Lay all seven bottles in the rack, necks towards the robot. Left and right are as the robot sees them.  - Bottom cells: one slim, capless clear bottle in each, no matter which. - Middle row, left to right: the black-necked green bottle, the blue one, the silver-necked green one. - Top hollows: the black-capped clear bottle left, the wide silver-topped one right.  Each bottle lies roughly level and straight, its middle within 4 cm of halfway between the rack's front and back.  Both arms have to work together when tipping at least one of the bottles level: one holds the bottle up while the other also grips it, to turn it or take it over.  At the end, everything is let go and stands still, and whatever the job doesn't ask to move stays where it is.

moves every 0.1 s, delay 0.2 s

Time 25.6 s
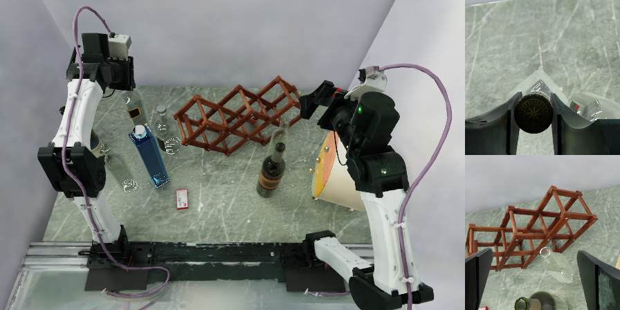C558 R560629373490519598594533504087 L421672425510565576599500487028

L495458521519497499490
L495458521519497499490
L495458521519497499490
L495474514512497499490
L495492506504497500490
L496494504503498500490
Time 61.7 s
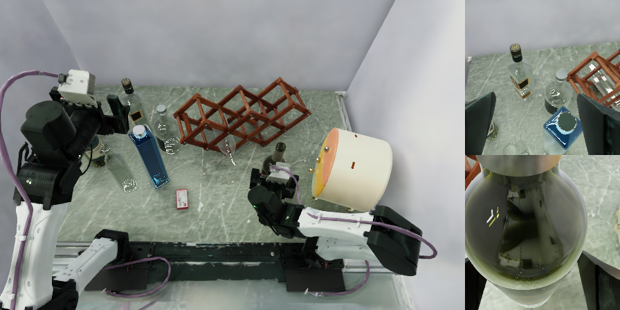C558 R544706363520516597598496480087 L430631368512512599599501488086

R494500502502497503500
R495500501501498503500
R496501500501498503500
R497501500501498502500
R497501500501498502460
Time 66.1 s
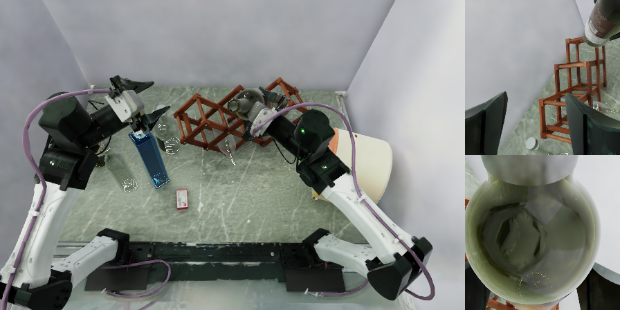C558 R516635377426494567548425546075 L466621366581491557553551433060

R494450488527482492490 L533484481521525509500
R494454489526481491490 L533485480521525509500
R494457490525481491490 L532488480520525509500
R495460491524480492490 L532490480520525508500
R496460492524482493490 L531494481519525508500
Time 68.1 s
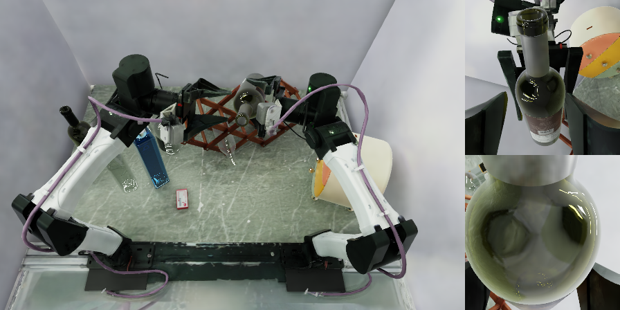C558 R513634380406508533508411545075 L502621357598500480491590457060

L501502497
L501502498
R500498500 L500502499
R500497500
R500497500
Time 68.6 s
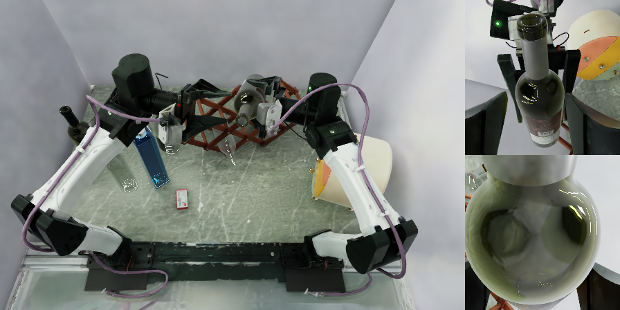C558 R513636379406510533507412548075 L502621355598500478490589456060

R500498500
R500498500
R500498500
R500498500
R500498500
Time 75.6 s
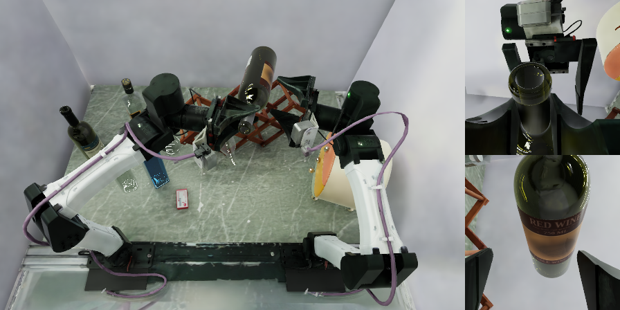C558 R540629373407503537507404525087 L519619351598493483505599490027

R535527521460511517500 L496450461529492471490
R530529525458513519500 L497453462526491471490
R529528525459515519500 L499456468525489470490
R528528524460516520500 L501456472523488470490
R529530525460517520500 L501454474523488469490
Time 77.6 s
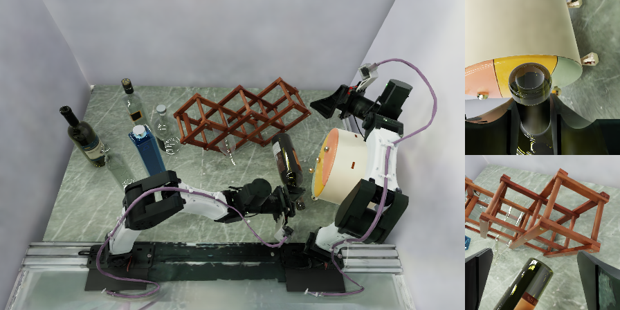C558 R577662403438521575574547548087 L565704340597522507479596484027

R512513512486509509500 L513425512520501479490
R509506507491506505500 L512422511520501478490
R507501503495505502500 L512421511520501477490
R506500502496504501500 L512422511519501477490
R506500502497503500500 L512424511519501478490
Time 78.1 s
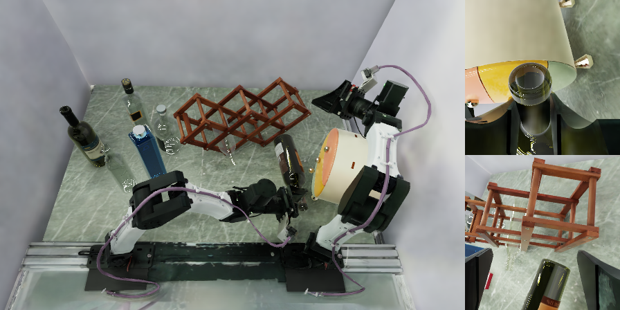C558 R579668406440526576570563534087 L567705341597524507478596485027

R506500502497503500500 L509431508517501479490
R506501502498503500500 L506443503514501482490
R504503502498502500500 L503457499511501486490
R502504501 L501469497507501489490
R500503501 L500475497505501491490
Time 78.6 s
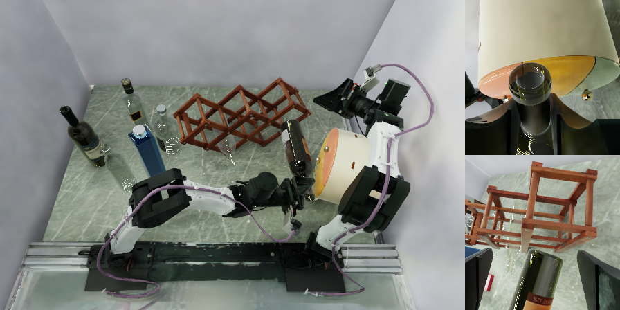C558 R581667407442527577571563531087 L570693345599511509489599497027

R500501500 L500479497503501492490
L500483496502501494490
R499498500 L500489497500501496490
R499498500 L500494497
R500498500 L500497497
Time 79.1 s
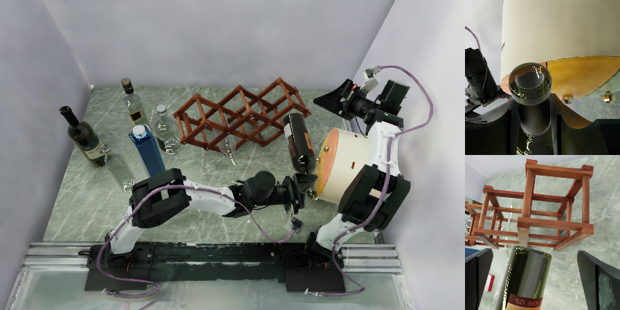C558 R581668407443528577571565529087 L570688345599503510496600502027

R499498500 L500499497
R500498500 L499499498
R499498500
R499498500
R499498500
R500498500
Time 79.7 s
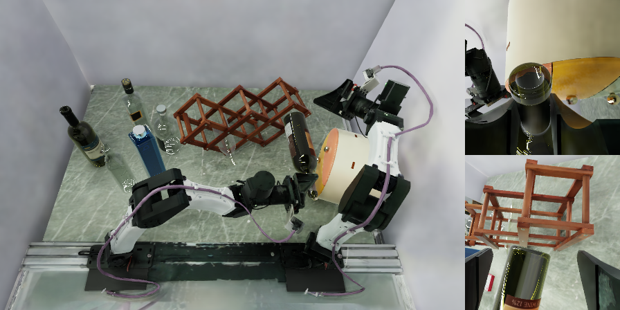C558 R581668407443528577571565529087 L570687344600502509497600502027

R500498500 L500503500
R500498500 L500505500
R499498500 L500506500
L500506500
L500506500
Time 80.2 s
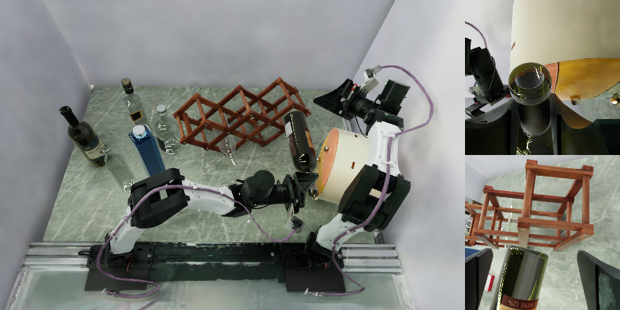C558 R581668407443528577571564529087 L570685344600501509498600501027

L500506500
L499513498502501500490
L497520495503503498490
L496534495503503500490
L496547496502504503490
L500541505502502503490
L502535513501501504490
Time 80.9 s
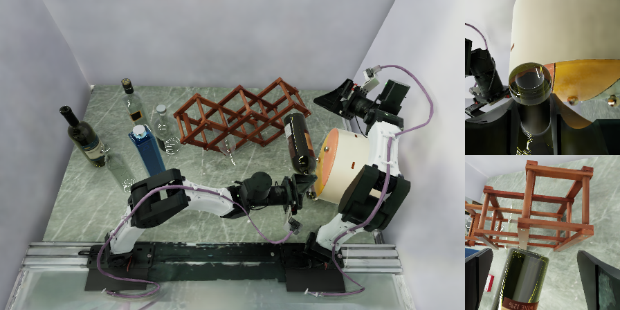C558 R581668407443528577571564529087 L569687343600500507500600501027

L501528518501499503490
L499521523501498502490
L500518519502497502490
L502518514
L504518508
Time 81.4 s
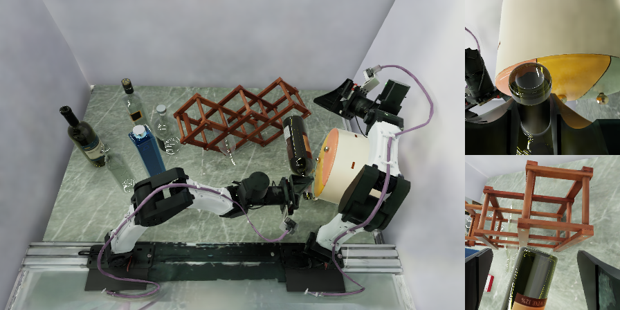C558 R581668407443528577571564529087 L568691346600502506498600501027

L504518506
L504518507
L504518507
L504516507
L503510507
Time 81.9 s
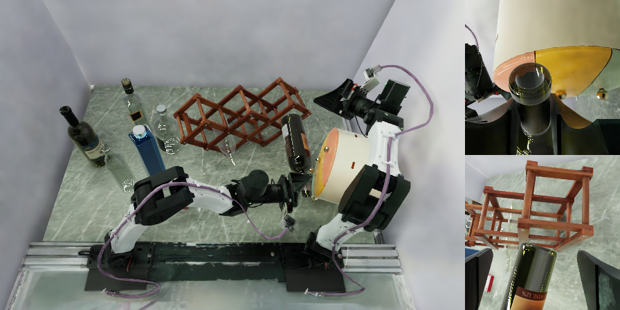C558 R581668407443528577571564529087 L568695347600503506496600501027

L501499506
L500491504502500497490
L500488503502500497490
L500490501501500497490
L500492500
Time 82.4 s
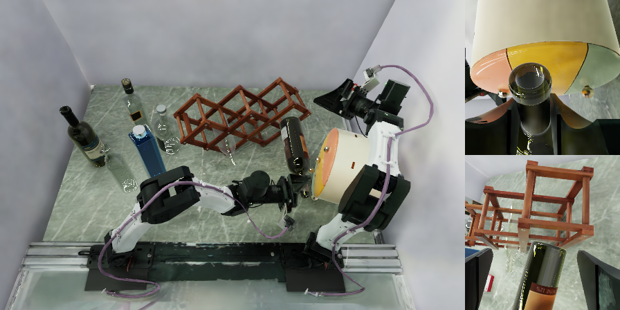C558 R581668407443528577571564530087 L569698349600505507495600501027

L500494500
L500494500
L500494501
L500494501
L500495502
L499497502
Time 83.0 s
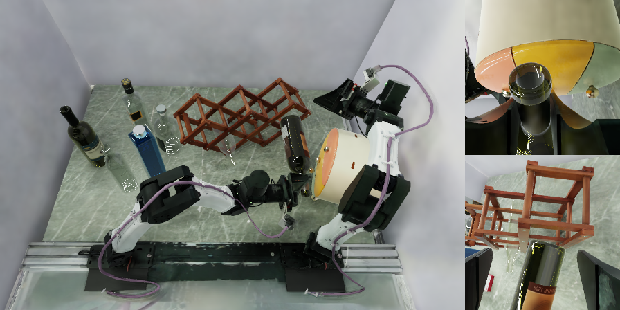C558 R581668407443528577571564530087 L569697349600504507496600502027

L499498502
hold
hold
L500500501
hold
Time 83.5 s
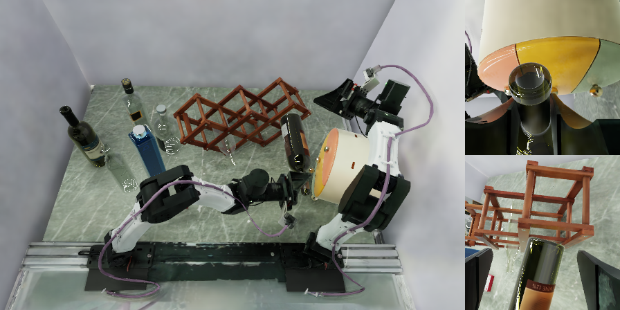C558 R581668407443528577571564530087 L569696350600503507497600502027

L500500502
L500500504
L500500505
L500501505
L500503505
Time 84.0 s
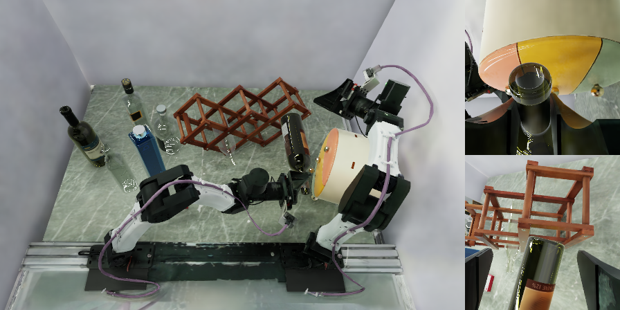C558 R581668407443528577571564530087 L569695351600502507498600502027

L499504506
L499504507
L499505508
L499505509
L499505509
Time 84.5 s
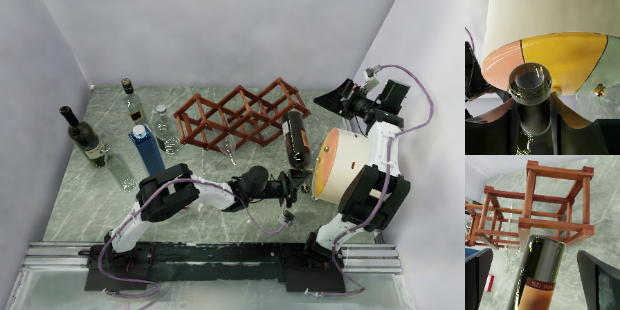C558 R581668407443528577571564530087 L569695351600501505498600503027

L499506510
L499506510
L499506510
L499506510
L499506510
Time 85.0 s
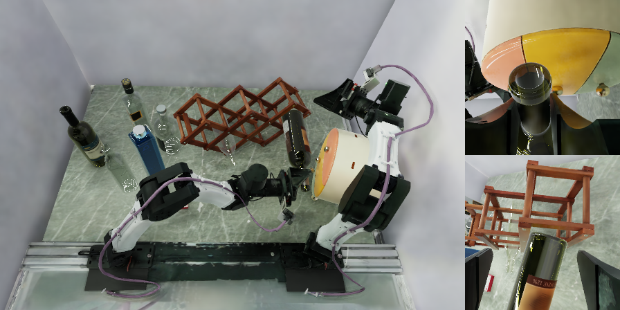C558 R581668407443528577571564530087 L569694353600501505499600503027

L499506511
L499506510499498502490
L499506508499498502490
L499506506499498502490
L499506505499498502490
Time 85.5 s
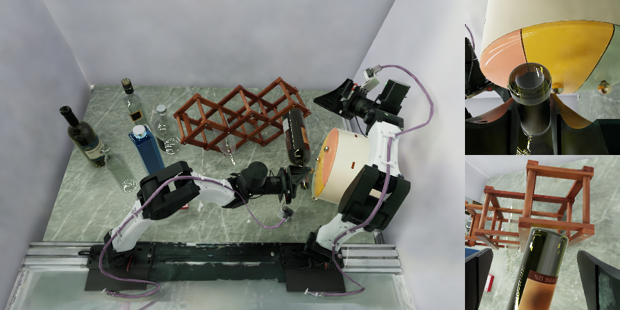C558 R581668407443528577571564530087 L569694355600501504499600503027

L499506505499498502490
L499506505499498502490
L499506505499498502490
L499506505499498502490
L500507500499498502490
L501508495499497502490
L501508491499497502490
L502508486
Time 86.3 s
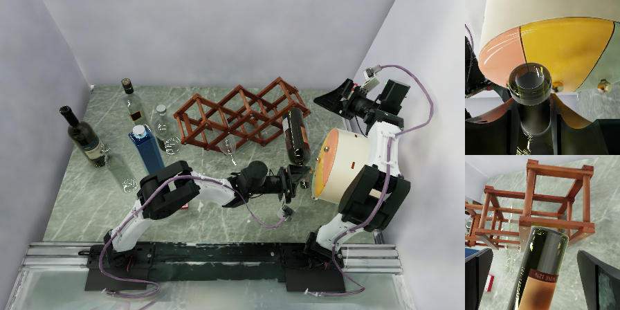C558 R581668407443528577571564530087 L569695355600501506498600502027

L502507487
L501507488500497500490
L501508488
L500508488500499501490
L500507489
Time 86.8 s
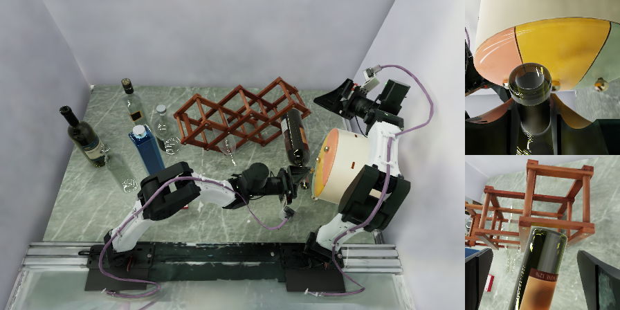C558 R581668407443528577571564530087 L569696355600503509497600502027

L500506488
L500505488
L500505488
L500505488
L500505488
L499505490
L499503493
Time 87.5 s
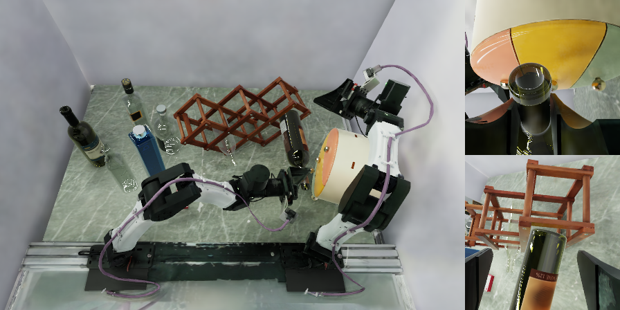C558 R581668407443528577571564530087 L569697353599503510497600502027

L499500498
L499497500
L499496501
L499497501
L499498501
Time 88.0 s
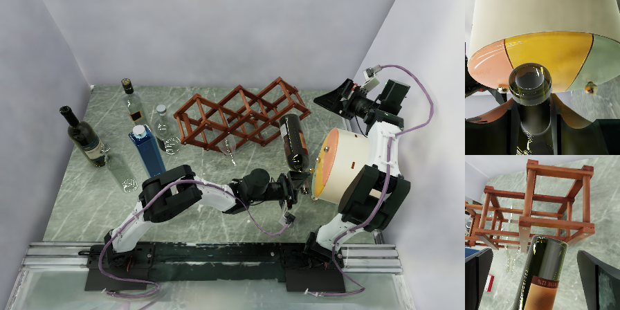C558 R581668407443528577571564530087 L569698352600503509497600502027

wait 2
L500497500
L501496500
L501496500
L501496500
L501496501
L501496501
L501496502
L501496502
L501496502
L501496501
L501496502
L501496502
L501495503
L501495503
L501493503
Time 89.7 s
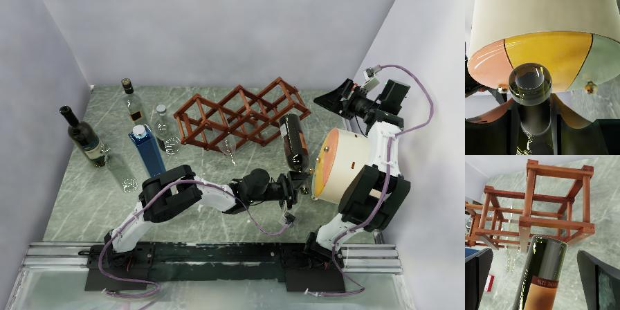C558 R581668407443528577571564530087 L569699352600504509496600502027

L501492504
L501491504
L501492505
L500494504
L499497503
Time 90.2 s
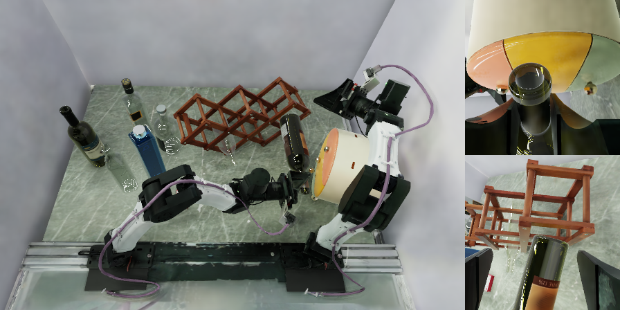C558 R581668407443527577571564530087 L569698352600504508496600502027

L499499502
L500500502501501500490
L500500503
L500500504
L499500505
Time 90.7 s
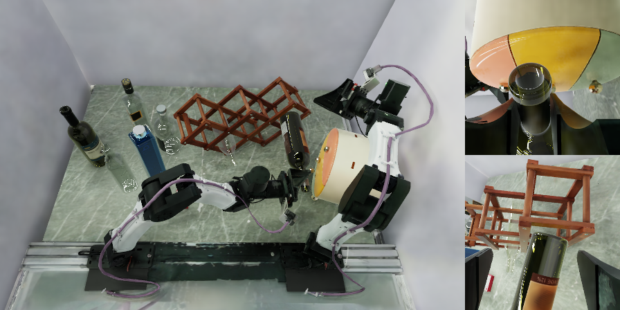C558 R581668407443527577571564530087 L569697353600503508497600502027

L499502505
L500503504
L500503504
L500503504
L500504504
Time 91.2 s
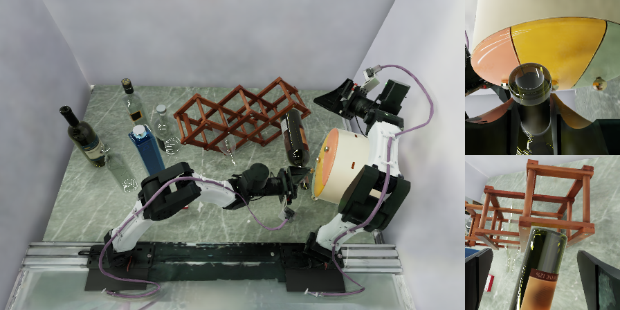C558 R581668407443527577571564530087 L569696355600503508497600503027

L500504505
L500504506
L500504506
L500504505
L500504504
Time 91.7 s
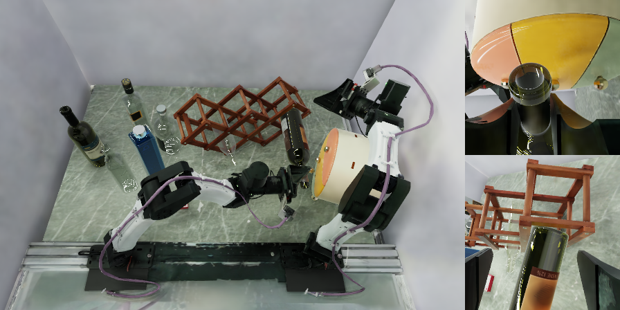C558 R581668407443527577571564530087 L569696356600503507497600503027

L501504503
L501504503
L501504503
L500504502
L500504502
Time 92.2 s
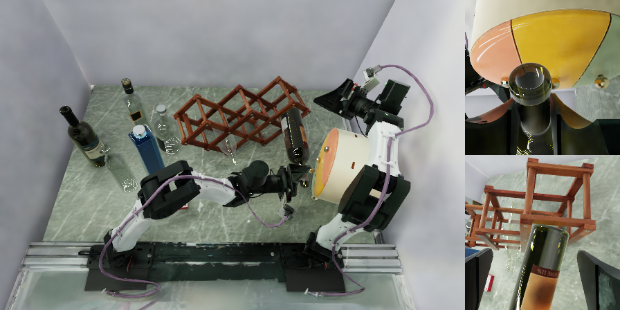C558 R581668407443527577571564530087 L569696357600503507497600503027

L500504501
L500504501
L500503500
hold
L500499498
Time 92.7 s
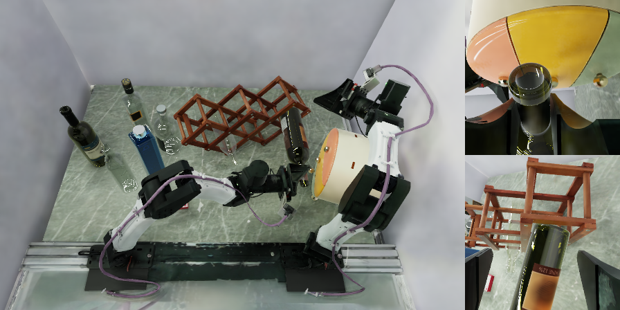C558 R581668407443527577571564530087 L569697358600504508496600503027

L500499498
hold
hold
L500501498
L500501498
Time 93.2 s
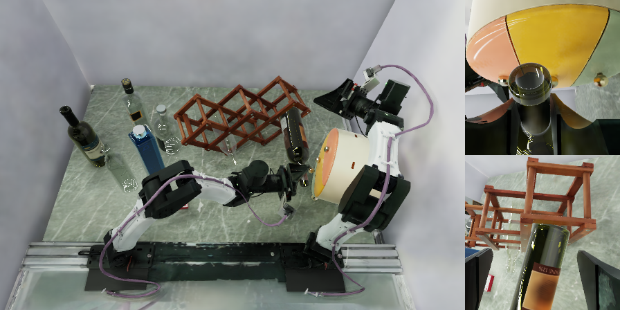C558 R581668407443527577571564530087 L569697358600503508497600503027

L501504502499500501490
L501508506498501502490
L501509516498498503490
L501511526497495503490
L502510533497492504490
L503508537497490504490
L506507536497488504490
L507508535497488504490
L508511532497488505490
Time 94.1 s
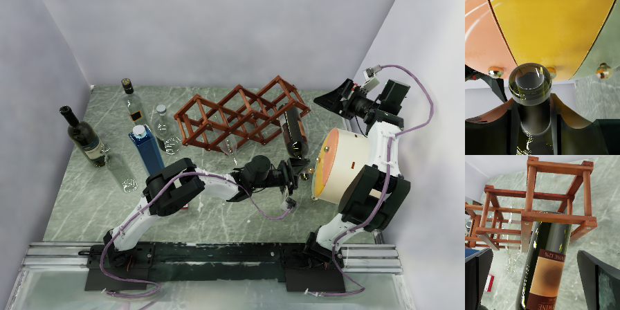C558 R581668407443527577571564530087 L571697368599503516497600503027

L507511532497488505490
L504510532497490505490
L502509532497491504490
L499508529497495504490
L497507527497497503490
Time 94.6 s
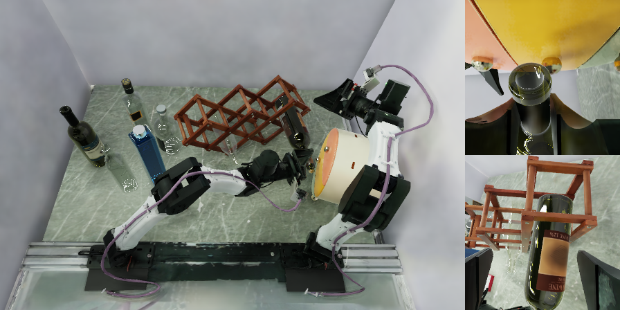C558 R581668407443528577571564530087 L575697376597503525496600503027

L495507526497499503490
L493507526497499503490
L494508522497500503490
L494507519497500503490
L497505512497500502490
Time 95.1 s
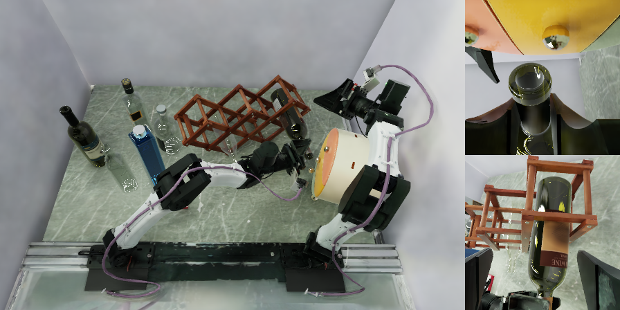C558 R581668407443528577571564530087 L573697385596503529497600503027

L499503506
L500501502499501501490
L500500500499501500490
hold
hold
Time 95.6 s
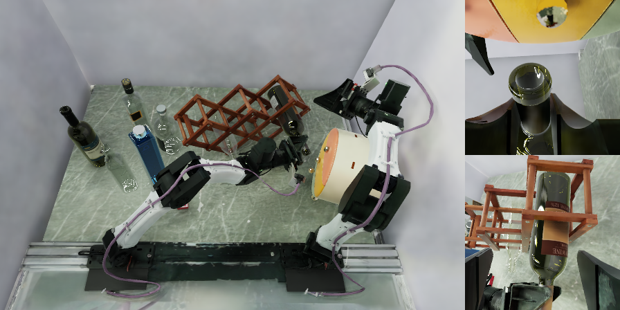C558 R581668407443528577571564530087 L572698388595503530496600502027

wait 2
L501505506498497501490
L501510513498494502490
L501509519498494502490
L501508522497495503490
L497506526497496503490
L494504530497497502490
L490503533498497502490
L489504532
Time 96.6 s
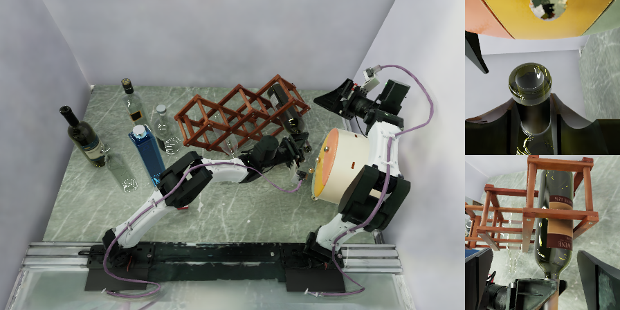C558 R581668407443528577571564530087 L573698394594502534497600502027

L491505525498499502490
L494506517
L498506508
L501505502
L502505499498501502490
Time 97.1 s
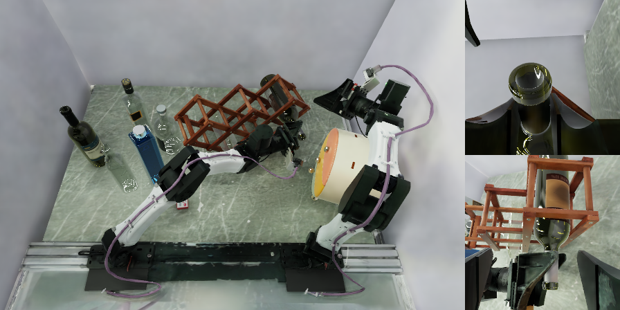C558 R581668407443528577571564530087 L569697404593501537497600503027

L502505498
L499546496486500509490
L496587494473499517490
L496585494474499517490
L496579494476499516490
L495577495477499516490
